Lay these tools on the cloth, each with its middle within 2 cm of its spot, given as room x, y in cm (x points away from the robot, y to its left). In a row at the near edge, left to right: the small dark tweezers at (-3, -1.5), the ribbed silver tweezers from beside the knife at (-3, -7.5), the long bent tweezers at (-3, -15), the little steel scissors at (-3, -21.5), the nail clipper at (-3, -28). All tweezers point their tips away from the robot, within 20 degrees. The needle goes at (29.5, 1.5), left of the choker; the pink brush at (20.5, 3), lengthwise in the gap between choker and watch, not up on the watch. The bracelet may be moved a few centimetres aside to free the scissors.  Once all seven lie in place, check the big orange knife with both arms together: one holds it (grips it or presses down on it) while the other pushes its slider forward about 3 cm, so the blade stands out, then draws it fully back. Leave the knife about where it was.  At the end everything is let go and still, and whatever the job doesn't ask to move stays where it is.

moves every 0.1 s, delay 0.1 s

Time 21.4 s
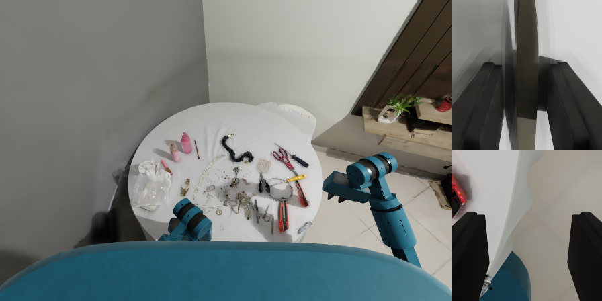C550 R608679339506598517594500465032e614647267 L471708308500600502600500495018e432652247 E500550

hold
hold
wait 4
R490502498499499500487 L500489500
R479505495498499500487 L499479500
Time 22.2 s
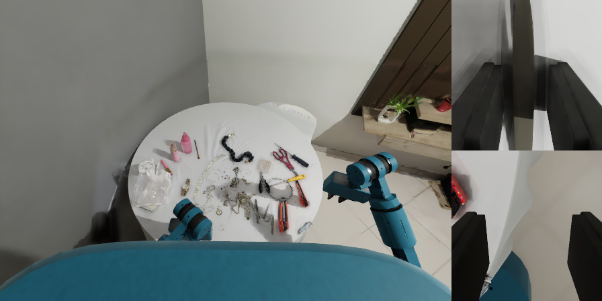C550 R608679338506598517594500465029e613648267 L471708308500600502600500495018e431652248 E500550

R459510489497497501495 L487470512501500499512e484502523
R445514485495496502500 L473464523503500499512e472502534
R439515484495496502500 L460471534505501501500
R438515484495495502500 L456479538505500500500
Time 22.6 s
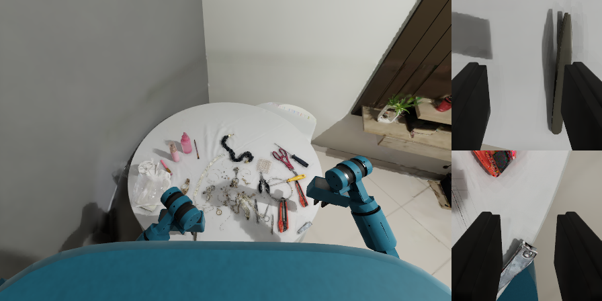C550 R590684334504599512595500470021e603649266 L463695314501600504600500494031e425652256 E500550

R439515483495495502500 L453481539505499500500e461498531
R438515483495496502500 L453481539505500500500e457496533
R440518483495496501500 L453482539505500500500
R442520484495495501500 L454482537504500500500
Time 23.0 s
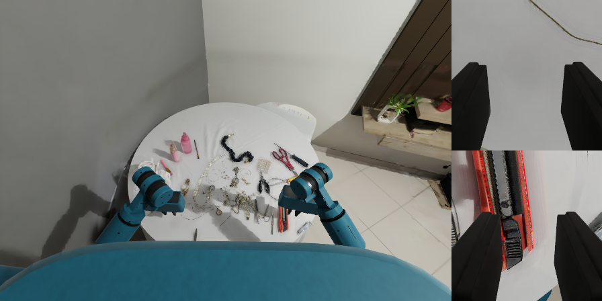C550 R564691327501600505597500476021e589649264 L444688330501599511600500494031e411651268 E500550

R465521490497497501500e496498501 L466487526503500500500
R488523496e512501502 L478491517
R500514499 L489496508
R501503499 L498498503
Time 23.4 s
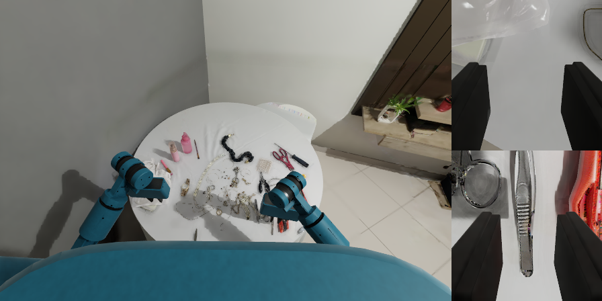C550 R551700324500600501598500479021e585649263 L431683340501599514600500494031e402649275 E500550

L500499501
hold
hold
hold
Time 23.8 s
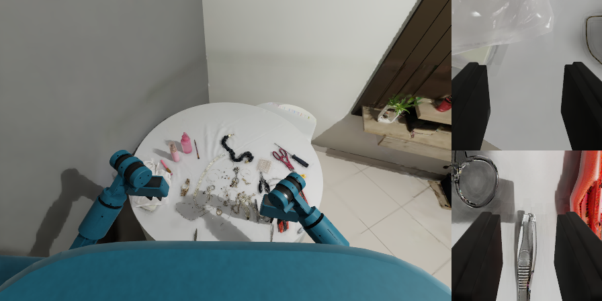C550 R551700324500600501598500479021e585649263 L431682341501599515600500494031e402649276 E500550

R498503491499502500500
R496507481499505500500
R496513480500505500500
R496518482500504500500e511504486
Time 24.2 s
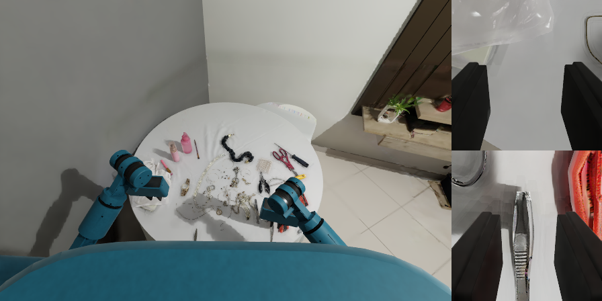C550 R550702320501600501597500474021e585650259 L431682341501599515600500494031e402649276 E500550

R498515490e514502497
R502510498
R501505500
hold
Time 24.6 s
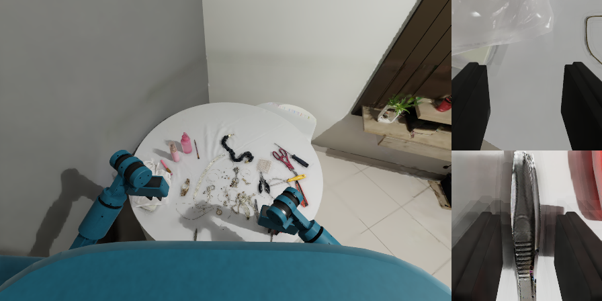C550 R549708316500600501596500472021e588651256 L431682341501599515600500494031e402649276 E500550

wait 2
R500501500
R500502500
hold
R500501500e509499505
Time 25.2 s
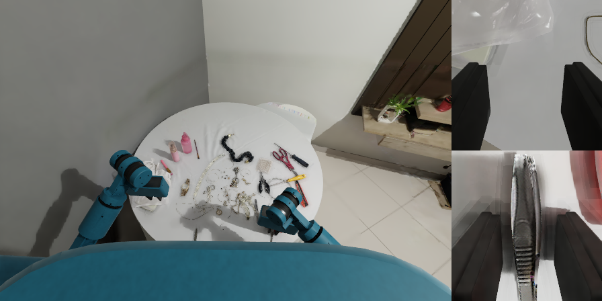C550 R549708316500600501596500472021e589651256 L431682341501599515600500494031e402649276 E500550

R500502500e510499506
R502502500
R500500500
R500500500
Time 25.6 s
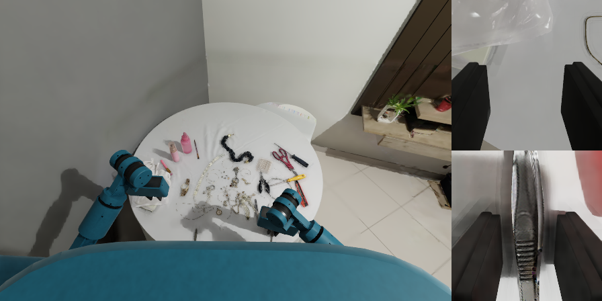C550 R548709315500600500596500471021e591651257 L431682341501599515600500494031e402649276 E500550

R500500499
R500499499
hold
R500499500500500500485
R500500500500500500485
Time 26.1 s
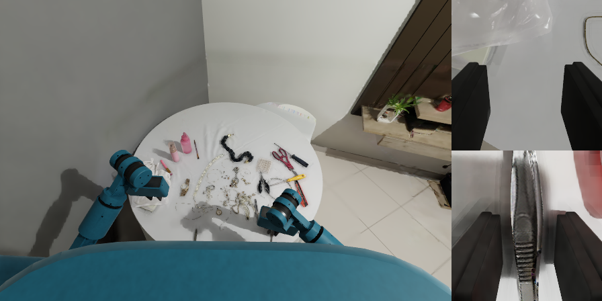C550 R549709315500600501596500471016e591651257 L431682341501599515600500494031e402649276 E500550

R500500500500500500495
hold
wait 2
R500490500
R500481500
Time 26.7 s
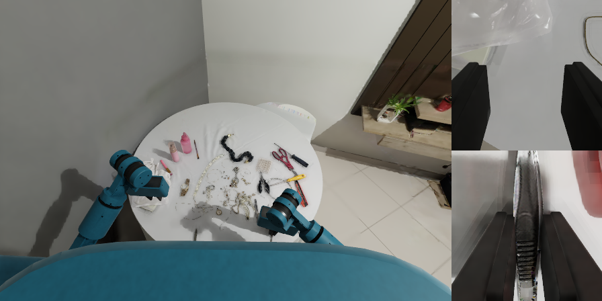C550 R549708315501600500596499472010e591651258 L431682341501599515600500494031e402649276 E500550

R500478501
R499478501
R499487501e503498508
R499497501e506499505
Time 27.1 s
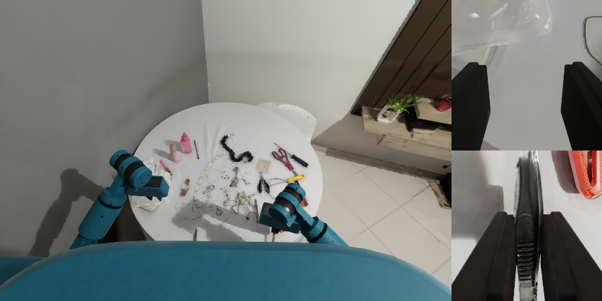C550 R549700315501600500596499472010e590651259 L431682341501599515600500494031e402649276 E500550

hold
hold
hold
R490500499500499500490
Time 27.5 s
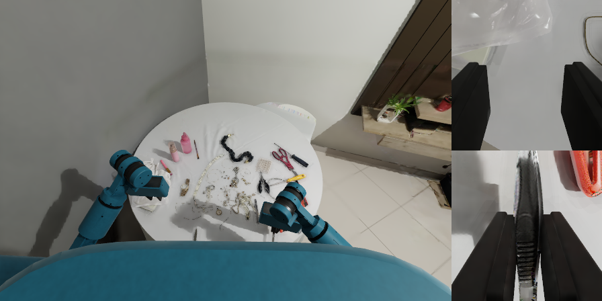C550 R549699315501600500596499472010e590650261 L431682341501599515600500494031e402649276 E500550

R480500498500498500490
R461500496500496500491
R445501494500494500491
R440500494500493501491e469488516
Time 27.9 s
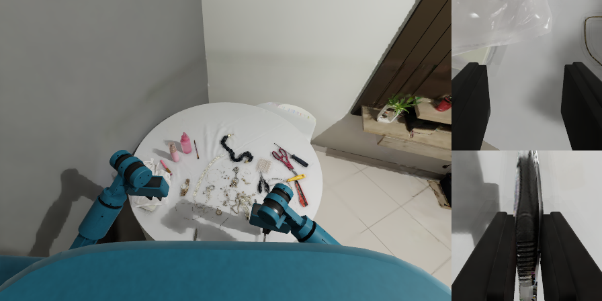C550 R537700314501600500597499476010e583649263 L431682341501599515600500494031e402649276 E500550

R439499494500493501491e470485519
R440500495501493500491
R438499494500493500491
R438499493500493500491
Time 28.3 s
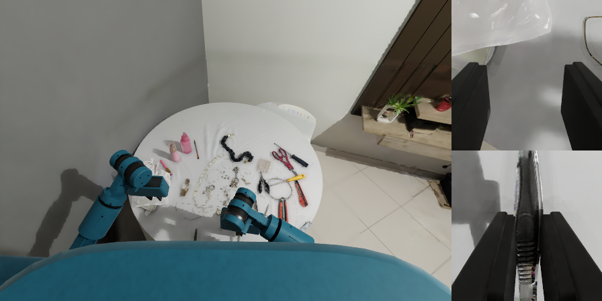C550 R511701312500600500599500486010e569642270 L431682341501599515600500494031e402649276 E500550

R439500494500493500491e477463549
R456511497501494499491e488463551
R475523505502496498491
R490520502
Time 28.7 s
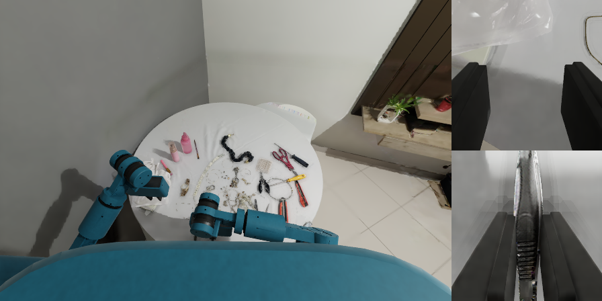C550 R487704309499600500600501495010e558630284 L431682341501599515600500494031e402649276 E500550

R501511505
R500506501500500500514
R500501500500500500509
hold
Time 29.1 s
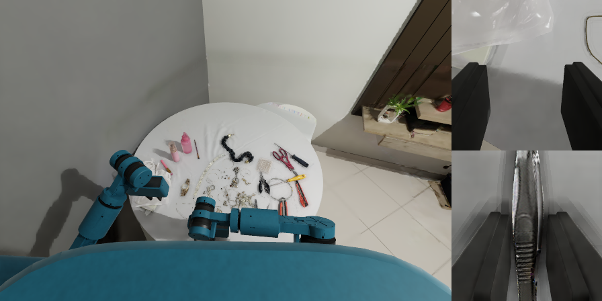C550 R486709311500600501600500495017e557626289 L431682341501599515600500494031e402649276 E500550

hold
hold
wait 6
R500488500
R501476500
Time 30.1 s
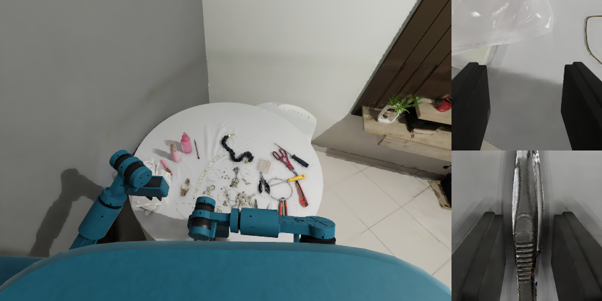C550 R486708310500600501600500495019e558626289 L431682341501599515600500494031e402649276 E500550

R520474514504499500509
R538475527506497500509
R549484534507496500500e552500526
R555493538508497500500e557500522
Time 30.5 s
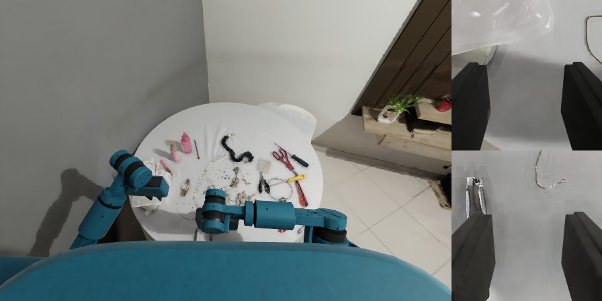C550 R496698317500600506600500498027e569626295 L431682341501599515600500494031e402649276 E500550

R557496539509497500500
R557497538508497500500
R557496537508497500500
R555496536508497500500
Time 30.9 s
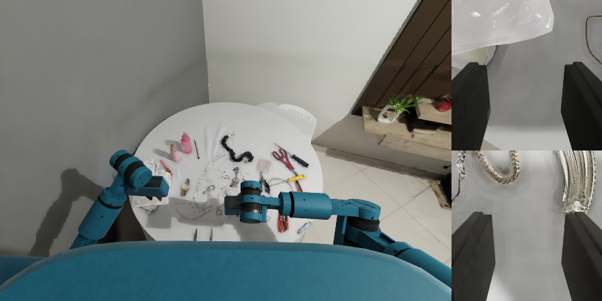C550 R520696332499598519600500504027e592626301 L431682341501599515600500494031e402649276 E500550

R542497527506498499500
R529498518504499499500e525501496
R514499509e512503495
R504500501
